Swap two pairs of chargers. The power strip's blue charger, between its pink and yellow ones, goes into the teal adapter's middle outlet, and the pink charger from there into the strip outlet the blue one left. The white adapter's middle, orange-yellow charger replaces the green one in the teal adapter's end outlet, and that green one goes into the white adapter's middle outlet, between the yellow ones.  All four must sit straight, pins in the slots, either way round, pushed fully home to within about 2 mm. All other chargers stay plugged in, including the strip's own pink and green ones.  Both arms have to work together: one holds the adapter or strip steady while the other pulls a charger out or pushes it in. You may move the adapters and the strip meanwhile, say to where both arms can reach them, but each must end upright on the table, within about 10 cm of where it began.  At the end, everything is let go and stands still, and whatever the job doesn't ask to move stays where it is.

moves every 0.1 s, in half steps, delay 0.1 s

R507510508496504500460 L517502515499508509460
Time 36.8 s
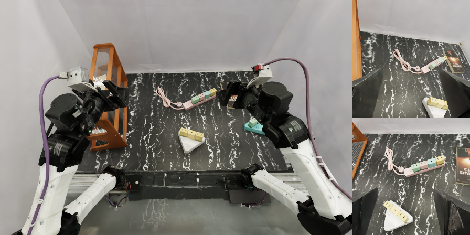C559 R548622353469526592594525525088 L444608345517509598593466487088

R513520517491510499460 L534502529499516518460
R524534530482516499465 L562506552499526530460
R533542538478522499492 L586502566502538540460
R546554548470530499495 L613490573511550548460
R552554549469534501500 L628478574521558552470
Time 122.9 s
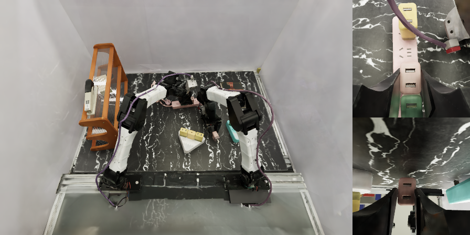C559 R547704344513590459595500531026 L520698399585551508510499401026

R501442498 L502500497500514500490
R501452498 L503498495500510500490
R500460500 L503498495498506499490
R499466502505502503490 L504498498
R498470503505502503490 L504498498
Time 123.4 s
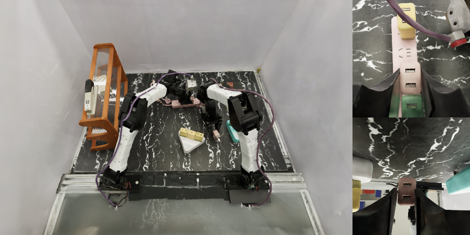C559 R547700343514590458595500531026 L519698399586551505506500400026

R498480503 L504498498
R500494500 L504498498
L502500497
R500506500 L502500497
R500506500
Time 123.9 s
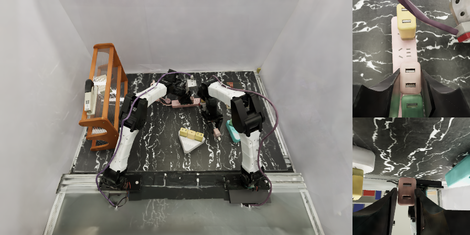C559 R547696344513591460595500531026 L519698399586551504505499400026

R498506499
R498506499
R500506500
R500506500
R500506500
R500506500
R509492484499498502490 L501500498500500500520
R518478469501498503490 L501500498500500500520
R533458436500496507490 L501500498500500500519
R544438417505494512490
R540432415508488530490 L499492502
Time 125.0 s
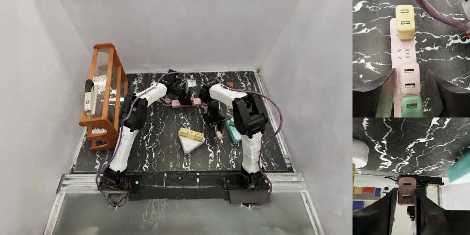C559 R551693335514590458595501532026 L520698398586550503504499400045

R530440420510482547490 L498482503
R502466462508474562490 L498470503
R475486499509466572490 L500458504
R454498540515460578490 L499436509
R444502557520458581490 L500418512506498501500
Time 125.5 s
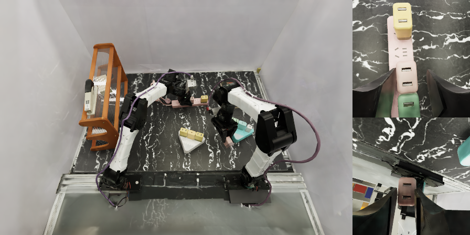C559 R555684327491592462586526543026 L519697398586551501504496400045

R440496572529458582490 L493402512504490505500
R437490584535458583490 L484394512501484510500
R439488589541456581490 L469402510497474517500
R440484592546456580490 L456404512494464522500
R441478593550458578490 L445414512495454525500
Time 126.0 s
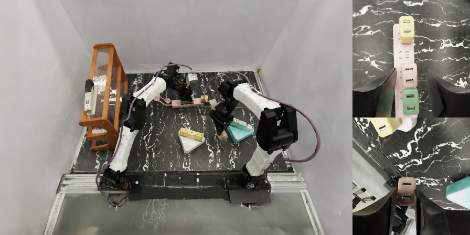C559 R548682339460587471558548566026 L518687398583556504510493401045

R442472596555458576490 L435420513496448528500
R444466597559460574490 L429430514497444529500
R447462599563460574490 L425446514497442529500
R451454601567462571490 L421468509495442529500
R451448604571464569490 L420480511494442527500
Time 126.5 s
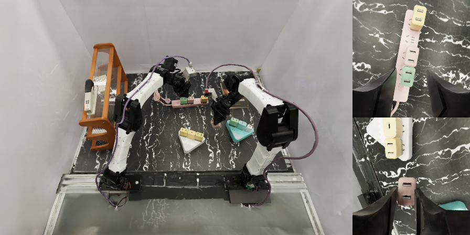C559 R542678353435574483524541588026 L509680399571568520535491407045

R451444613573466566490 L421480509497442526500
R450442621574468564490 L421476512500444523500
R447452636571472557490 L425472514504448521500
R443462645567476553490 L431470515508450518500
R440480643556480544490 L437476517510456515500
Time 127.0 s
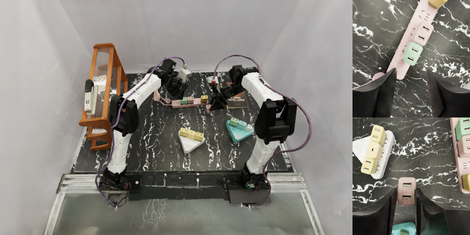C559 R536672373418557494501511599026 L499684397554579530558490419045

R437492639547484539490 L441480519512460511500
R439502622537486531490 L449478524516464509500
R441508605529490526490 L454472527518468508500
R444504581524490523490 L461466531519470507500
R448500562520490521490 L464462530520474505500
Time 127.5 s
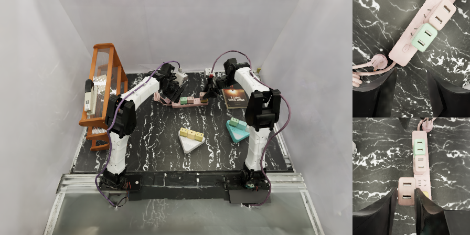C559 R530677394413549499495494600026 L493689395543584534570493429045

R460490541515492518490 L471458530520478502500
R471482527511494518490 L475456527520482502500
R477478516509496517490 L480450530521486500500
R477478512509496517490 L481450528519488499500
R478480510507496516490 L482450527519488499500
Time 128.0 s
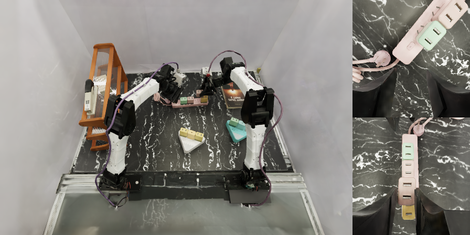C559 R527679398412547499494490599026 L492690395540584537573495432045

R479480509507496516490 L481450524519488499500
R481484505505496512490 L484454523516490500500
R486488504504496509490 L490466517512492500500
R490494501501498505490 L496488511506496501500
R496498502 L500504504
